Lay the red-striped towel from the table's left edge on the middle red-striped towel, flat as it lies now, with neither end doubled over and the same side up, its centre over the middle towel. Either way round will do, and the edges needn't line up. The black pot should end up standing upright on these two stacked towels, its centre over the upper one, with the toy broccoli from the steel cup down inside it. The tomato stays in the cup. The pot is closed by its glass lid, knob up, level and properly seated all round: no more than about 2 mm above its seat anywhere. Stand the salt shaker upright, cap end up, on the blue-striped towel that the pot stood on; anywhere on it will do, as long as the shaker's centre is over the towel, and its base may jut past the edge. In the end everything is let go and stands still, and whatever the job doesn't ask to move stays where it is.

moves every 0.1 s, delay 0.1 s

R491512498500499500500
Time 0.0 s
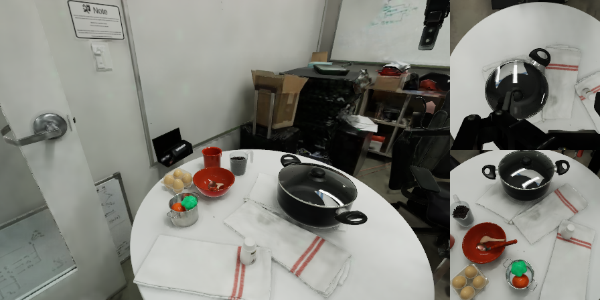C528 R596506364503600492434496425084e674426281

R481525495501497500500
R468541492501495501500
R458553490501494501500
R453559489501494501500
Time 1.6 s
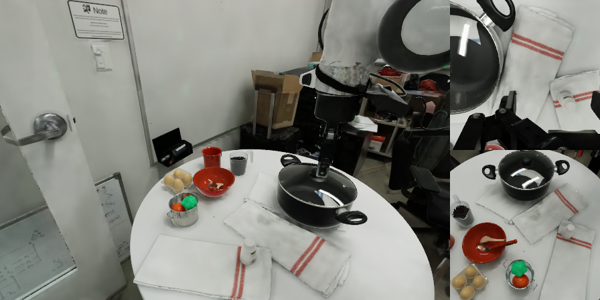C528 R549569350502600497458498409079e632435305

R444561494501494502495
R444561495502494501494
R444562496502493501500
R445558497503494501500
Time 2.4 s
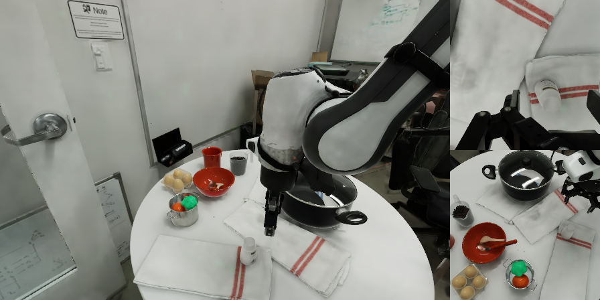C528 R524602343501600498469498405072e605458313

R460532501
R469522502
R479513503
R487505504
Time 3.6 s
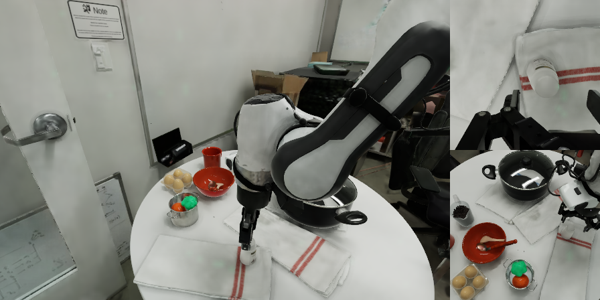C528 R514610343500600499469499405072e598469314

hold
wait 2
R501503500
R501506500
R500509500
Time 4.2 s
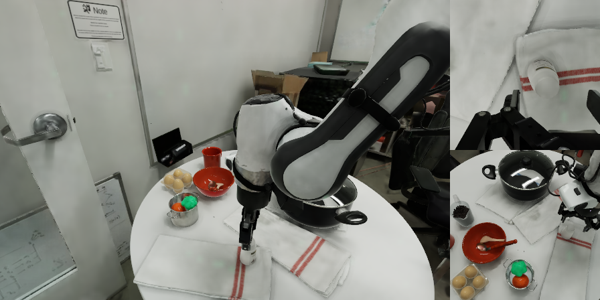C528 R514610343501600499469500405072e598469314

R500510501
R499511501
R498511501
R497511501
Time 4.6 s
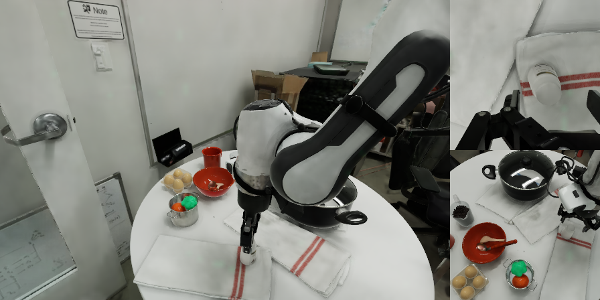C528 R515613343502600499469500405072e597471314

R496509501
R496509502
R496509502
R496510502
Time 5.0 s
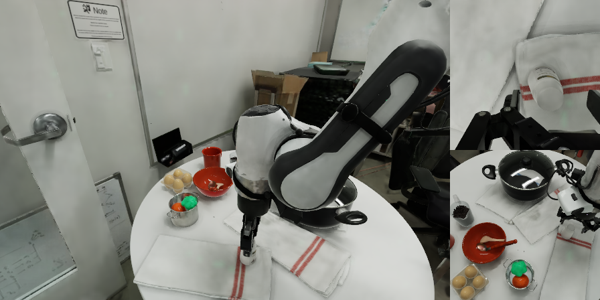C528 R515615343503600499469500405072e596473315

R496511501
R495511501501500503500
R495512501501500503500
R495512502501500503500
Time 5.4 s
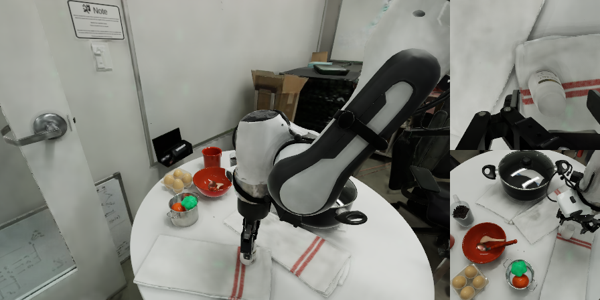C528 R515618343503600499469500405072e596474315

R495510502501500503500
R495510502501500503500
R495510502501500503500
R495510502501500503500
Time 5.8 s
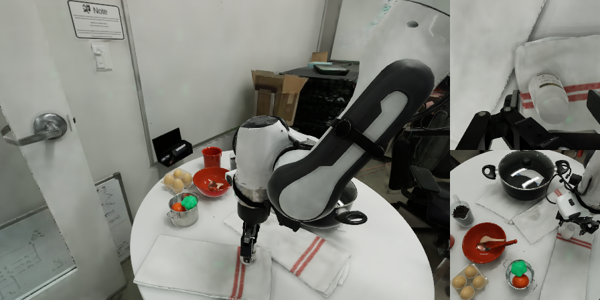C528 R515621343503600499469500405072e595476315

R495511502501500503500
R494511502501500503500
R494512502501500503500
R494512501501500503500
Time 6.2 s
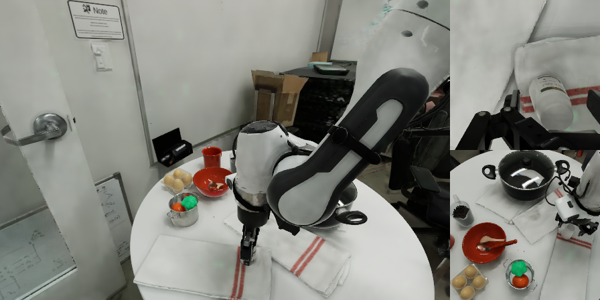C528 R515624343503600499469500405072e594478315

R495510501501500503500
R495507502501500503500
R495504502501500503500
R495502502501500503500
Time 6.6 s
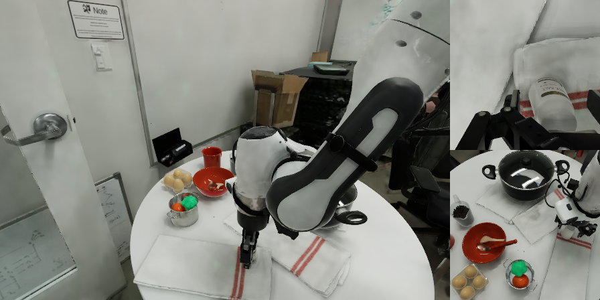C528 R515626343503600499469499405072e593480316

R495501502501500503500
R495501502501500503500
R497501501
hold
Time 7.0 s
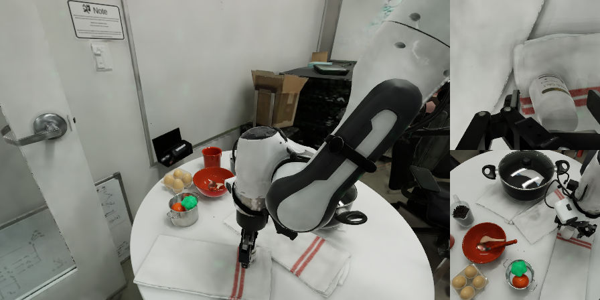C528 R514626344501600499469500405072e593481316

hold
hold
hold
hold
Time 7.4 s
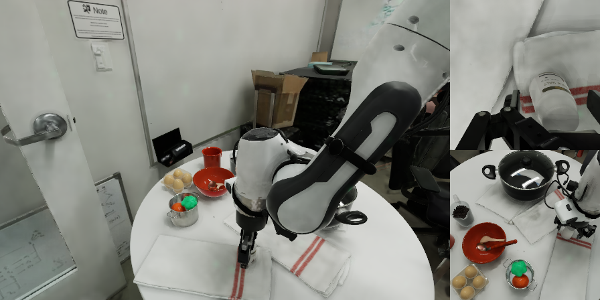C528 R514626344500600499469500405072e593481316

R501499499500500500460
R501499499500500500460
R502499499500500500460
R502499500500500500460
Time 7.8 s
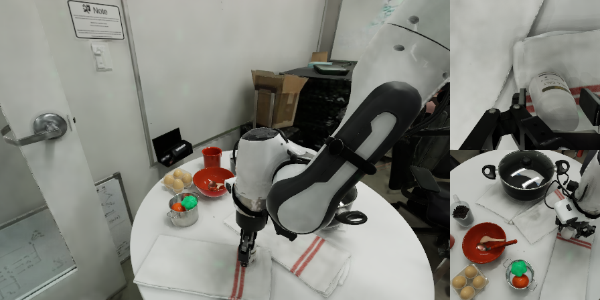C528 R514626344500600500469500405049e593481316

R502499500500500500460
R501499500500500500460
R501499500500500499460
R501499500500500499460
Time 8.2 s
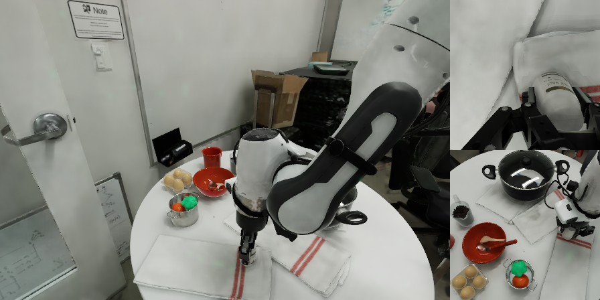C528 R514626344500600500469500405040e593480316

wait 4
R502486501
R502472503
R504466521
R506463537
R510473555
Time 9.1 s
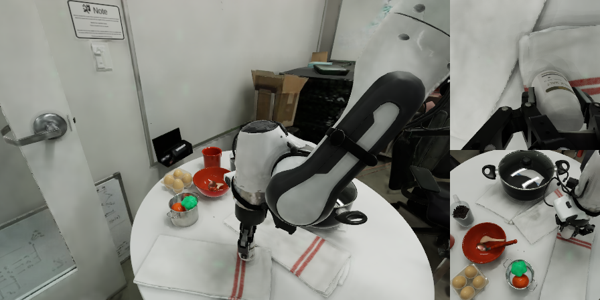C528 R513620348500600501467501405040e595478317

R511484566
R509493572
R506498573498498500490
R503503572498497501490
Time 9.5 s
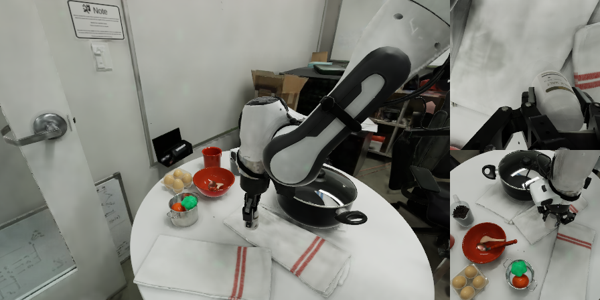C528 R519614369501600502466502406040e599477324

R501506571498497501490
R503509571498497501490
R504510571497497501490
R509511570497497502490
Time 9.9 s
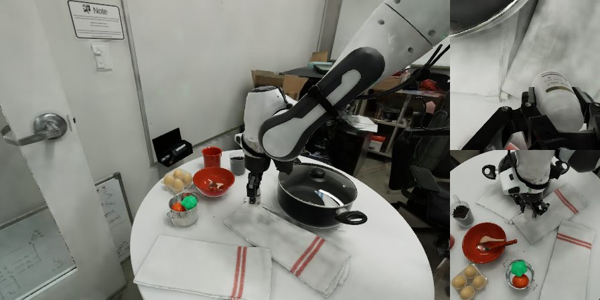C528 R523613390502600502466502406040e603482332

R513511570497497502490
R519511567497498502490
R523511565497498503490
R522514558497498503490
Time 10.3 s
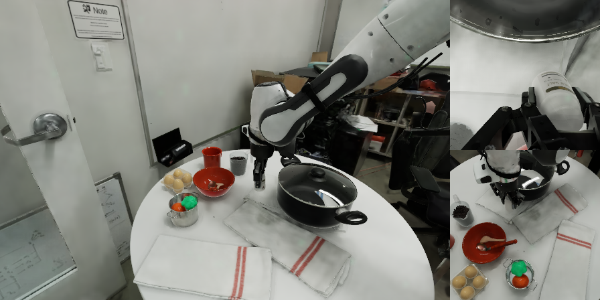C528 R532615411503600502467503406040e607490340

R520516551497498503490
R508524533497498503490
R498531517497498503490
R490534505497497504490
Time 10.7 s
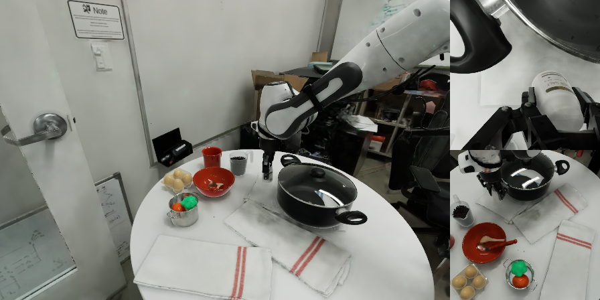C528 R540618424503600502466503406040e610497345

R488534500497497504490
R489524501498498504490
R490514503498498504490
R490507504498498504490
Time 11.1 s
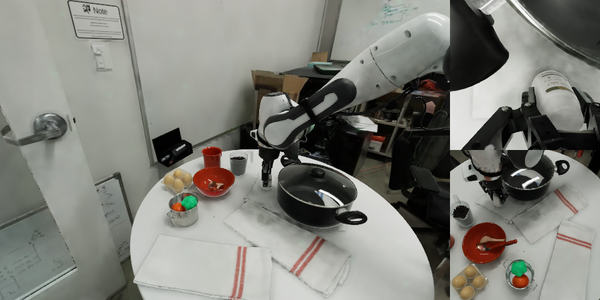C528 R539626423504600501467502406040e610504345

R490503504498498504490
R491503503498498504490
R493504501498498503490
R494504500497499503490
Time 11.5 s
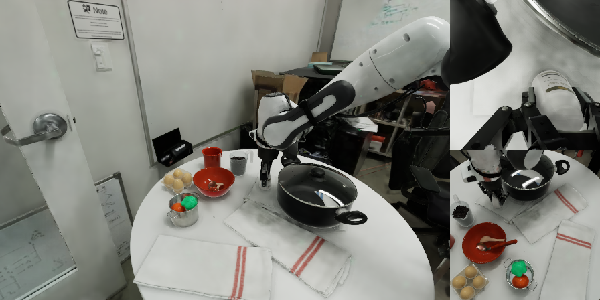C528 R538626424502600501468502405040e610506345

R496503501498500502490
R498501502
R499500502
hold
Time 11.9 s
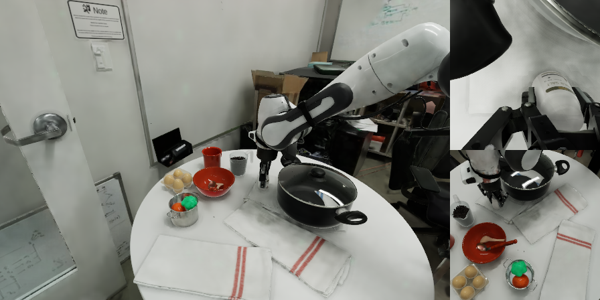C528 R537627424500600500469500405040e610508346

hold
hold
hold
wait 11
R501500499500500500527
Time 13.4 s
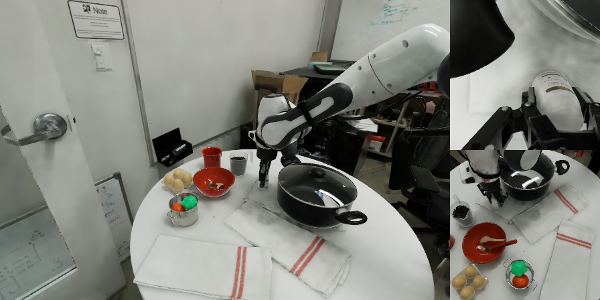C528 R537627424500600500468500405040e610509346

R501499499500500500527
R501499499500500500527
R500499500500500500519
R500498500500500500511
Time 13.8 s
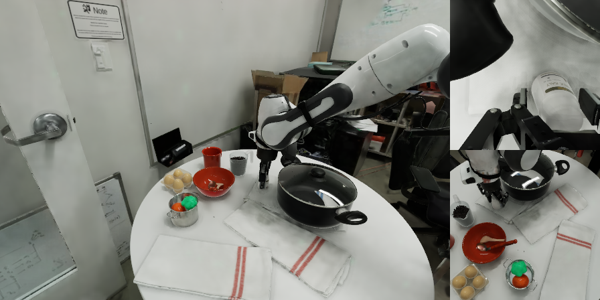C528 R537627424500600499468499405066e610509346

hold
hold
hold
hold
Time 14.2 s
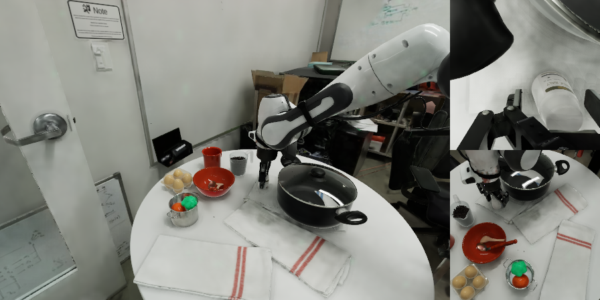C528 R537627424500600499468500405067e610509346

hold
hold
hold
hold
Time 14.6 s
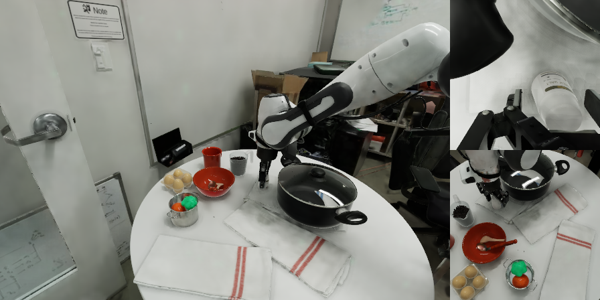C528 R537627424500600499469499405067e610507346

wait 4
R500488500
R500475500
R499455499
R499440496
R494434483
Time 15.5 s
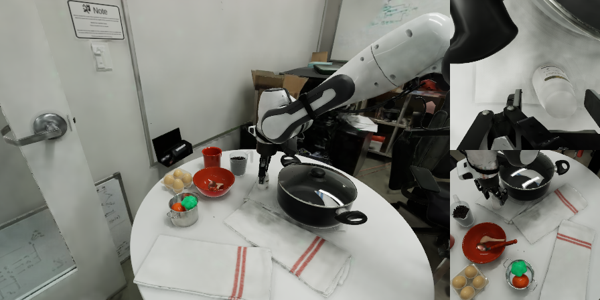C528 R536618425499600501469500405067e610501345

R489435470499499499500
R478451451498497499492
R470467437498496498492
R465484429499495498490
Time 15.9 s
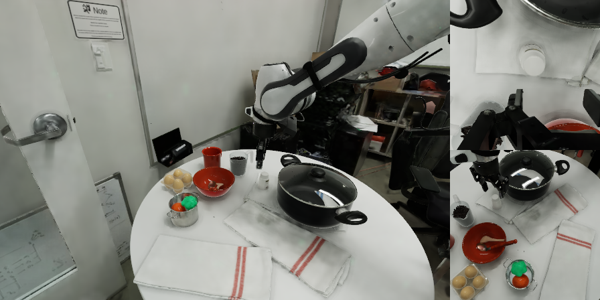C528 R529600416499600500472500404059e609487341

R462494428500495498500
R461499431500495499491
R460500435501496500500
R459502439502496501492
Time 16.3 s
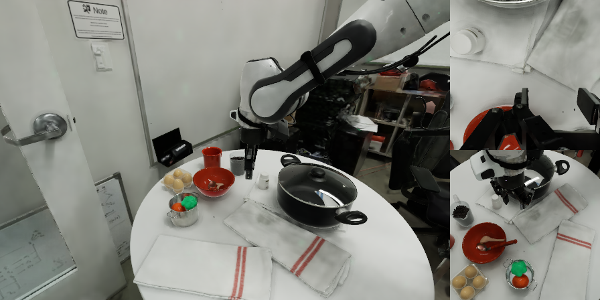C528 R516599392501600497478497403050e604480332

R458504442503496501495
R457510443503495501492
R456516445504495501495
R458525451504495501494
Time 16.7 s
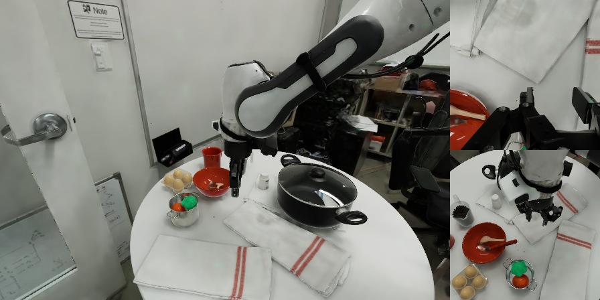C528 R504599371501600496483497402041e598480325

R459535458504496501500
R461544468504498502500
R462550475503499502500
R465552484503500503500
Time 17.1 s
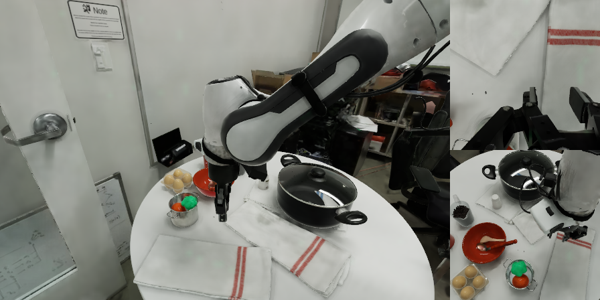C528 R496608355503600497487497401038e593486319

R468551490504501503500
R474538499504501503500
R479525506504501503500
R482514510504501503500
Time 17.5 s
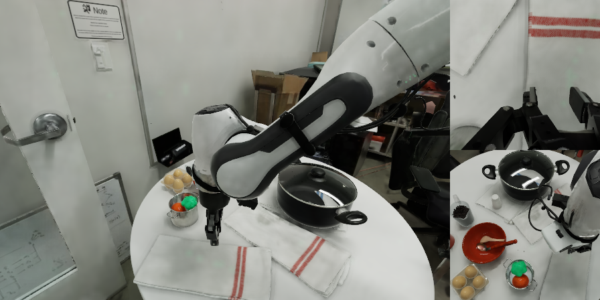C528 R492619350503600496487497401038e590495317

R485507512504501503500
R487505511503501502500
R488505509503500502500
R489502507
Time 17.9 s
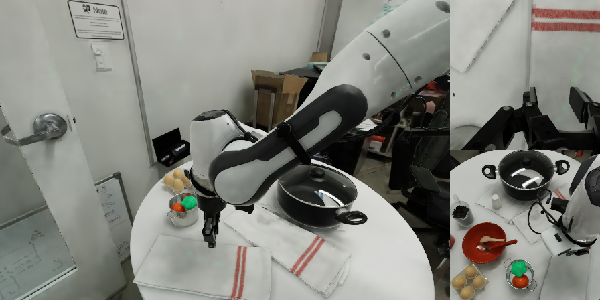C528 R491621351502600499487499401038e589499317

R491499505
R493496502
R496495500
R498496499
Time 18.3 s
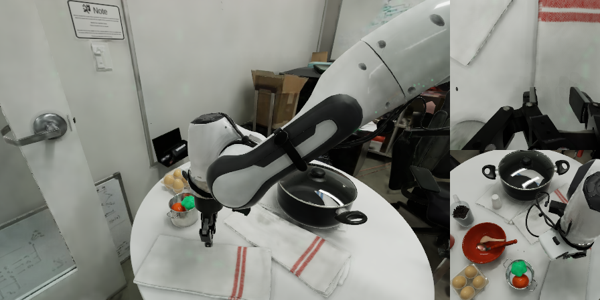C528 R488621353500600500487500401038e589502317

R501498499
R503499499
R503500499
R503500499
R503500499
R503500499
R503500499
R503500499
R503500499
R502499499
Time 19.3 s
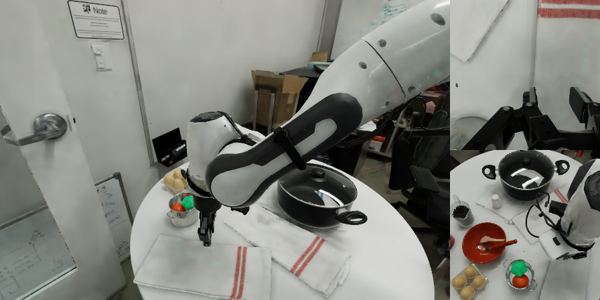C528 R488621353500600500487500401038e589502317

R502499500
R501498500
R501498500
R501498500
R501498500
R501501500
R501504501
R500506501500501500500
R500509502
R499511502
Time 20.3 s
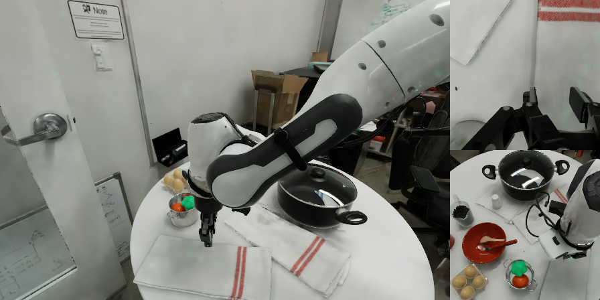C528 R489622353501600500486500401038e589503317

R498513503
R498515503
R496516503
R494515504
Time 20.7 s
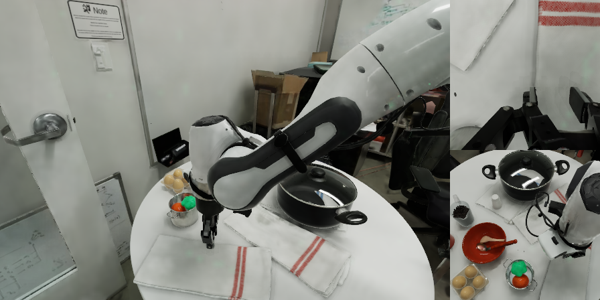C528 R490624353502600499486499401038e589504317

R492515504
R491515504
R491514504
R491515504
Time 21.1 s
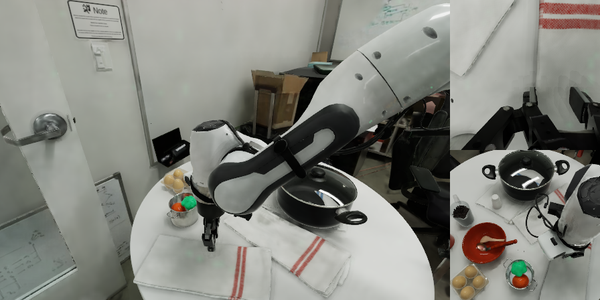C528 R491627353502600499486499401038e589506317

R491515504
R491514504
R492515504
R492515503
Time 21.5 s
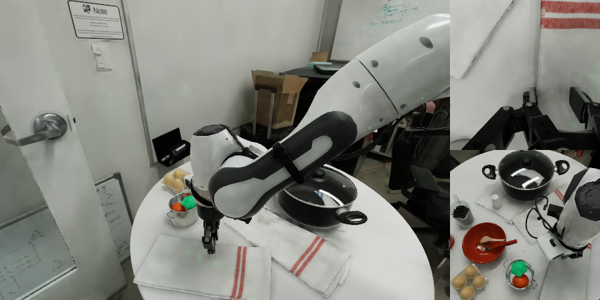C528 R491629353502600499486499401038e589508317

R492514503
R491514503
R492515503
R493517502
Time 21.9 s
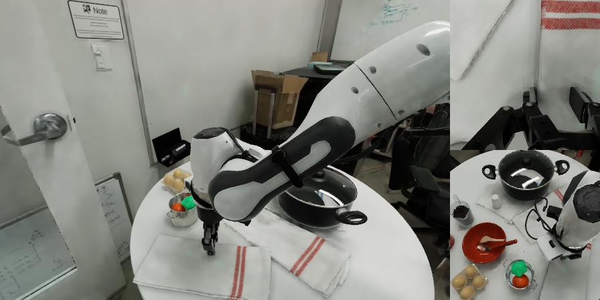C528 R490630353502600499485499401038e589510317

R493520502
R500500500500500500500
hold
hold
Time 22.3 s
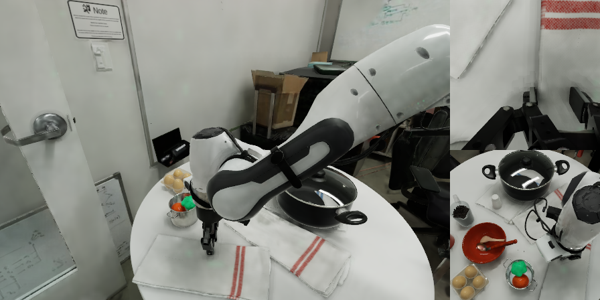C528 R490630353502600499485499401038e589511317

hold
R501501500500500500462
R500501500500500500462
R501501500500500500465
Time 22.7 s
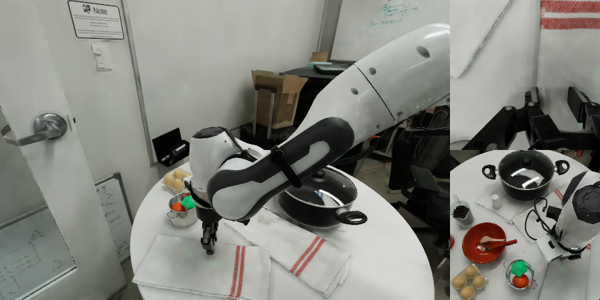C528 R490630354502600499485499401025e589511317

R501502500500500500475
R501503499500500500485
R501503499500500500490
R500502499500500500490
